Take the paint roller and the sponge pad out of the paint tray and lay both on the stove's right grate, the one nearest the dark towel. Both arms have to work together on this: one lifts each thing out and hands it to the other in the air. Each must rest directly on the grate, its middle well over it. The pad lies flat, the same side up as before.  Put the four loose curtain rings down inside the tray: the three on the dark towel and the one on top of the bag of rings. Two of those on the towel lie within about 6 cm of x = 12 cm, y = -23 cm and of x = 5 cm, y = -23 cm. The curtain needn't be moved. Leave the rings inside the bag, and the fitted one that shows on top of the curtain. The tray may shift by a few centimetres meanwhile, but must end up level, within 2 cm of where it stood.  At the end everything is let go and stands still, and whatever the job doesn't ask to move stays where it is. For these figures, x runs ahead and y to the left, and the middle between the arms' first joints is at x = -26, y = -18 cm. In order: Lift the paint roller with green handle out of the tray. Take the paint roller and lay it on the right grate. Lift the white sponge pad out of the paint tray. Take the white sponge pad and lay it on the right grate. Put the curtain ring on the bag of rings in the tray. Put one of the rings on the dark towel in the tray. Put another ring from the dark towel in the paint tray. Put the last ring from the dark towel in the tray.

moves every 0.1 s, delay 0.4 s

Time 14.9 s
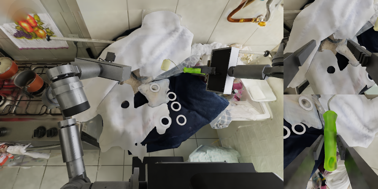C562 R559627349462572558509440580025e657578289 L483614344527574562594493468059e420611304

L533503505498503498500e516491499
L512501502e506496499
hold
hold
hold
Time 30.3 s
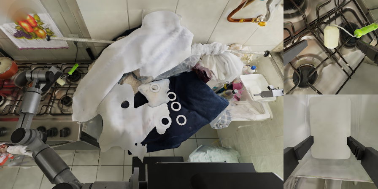C562 R717724367495592538599500514059e695625278 L354698381481586547562474574092e382637276

R500487500
R500487500
R500487500
R500487500
R500487500
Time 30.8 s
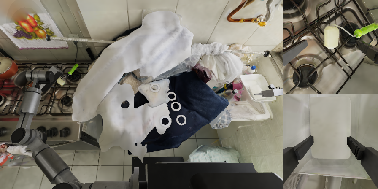C562 R716722368494592538599500514059e695624278 L354698381481586547562474574092e382637276

R500487500
R501493500
hold
hold
hold
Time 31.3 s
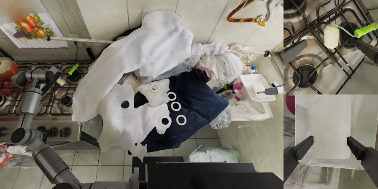C562 R716714367494592538599500514059e696620276 L354698381481586547562474574092e382637276

R491488503500498501500e499495500
R470458510501494505500e500483498
R450423513503489508500e500471493
R442399507504485508500e500463488
R446394496504484506500e500463485
R460408488504487503500e500470484
